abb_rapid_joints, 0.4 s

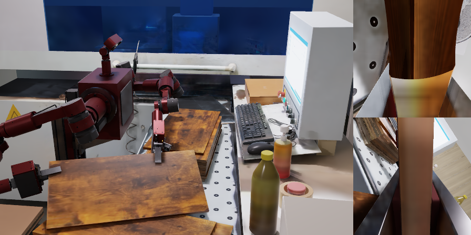R joints 20 -91 -5 -101 -15 -108 30, -50 -545 146, 87 49 10, 16 -46 87, 12. L joints -17 131 18 -48 68 -17 77, 306 -425 145, 13 -86 -48, 16 -46 87, 12. Camera 521 -1774 827, -10 93 -34, 99 10 0
T_ROB_R: MoveAbsJ [20.4,-90.6,-4.6,-101.3,-14.9,-107.8,30.1], vmax, fine, tool0;
T_ROB_R: g_MoveTo 12.3;
T_ROB_L: MoveAbsJ [-16.6,130.8,17.8,-47.9,68.3,-17.3,76.7], vmax, fine, tool0;
T_ROB_L: g_MoveTo 12.3;

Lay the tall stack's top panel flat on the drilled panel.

T_ROB_R: MoveAbsJ [20.4,-90.6,-4.6,-101.2,-14.9,-107.8,30.0], vmax, fine, tool0;
T_ROB_R: g_MoveTo 0.0;
T_ROB_L: MoveAbsJ [-16.5,130.7,18.1,-48.1,68.5,-16.6,76.8], vmax, fine, tool0;
T_ROB_L: g_MoveTo 27.3;
